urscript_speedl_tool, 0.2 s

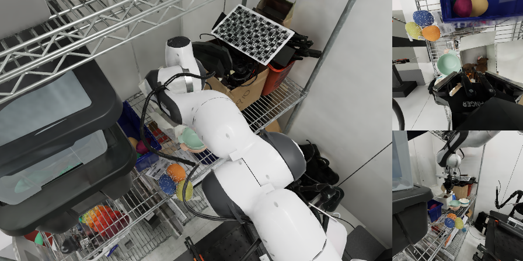R -48 909 663, 0 100 -1, -56 0 83, 25. Camera 1098, 1 85 53, 100 -1 0

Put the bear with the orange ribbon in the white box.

speedl(in_tool([0.021, 0.019, 0.002, -0.05, 0.00, -0.04]), a=5)
rq_move(238)
